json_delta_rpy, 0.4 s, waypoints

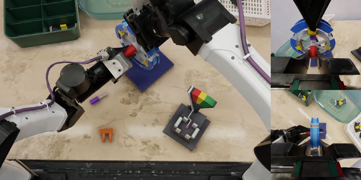R 355 -12 241, 47 45 -76, 69 -73 -1, 30. L 353 26 158, 68 -74 -2, -70 -63 -33, 24. Camera -2 -2 848, 33 1 -94, 1 -100 -1

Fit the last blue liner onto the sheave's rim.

{"right": {"position": {"x": -0.3, "y": -0.2, "z": -3.8}, "rotation": {"roll": 0.0, "pitch": -0.2, "yaw": 0.1}, "grip": 0.19}, "left": {"position": {"x": -2.2, "y": -0.2, "z": 1.8}, "rotation": {"roll": -0.7, "pitch": -0.5, "yaw": 0.2}, "grip": 0.11}}
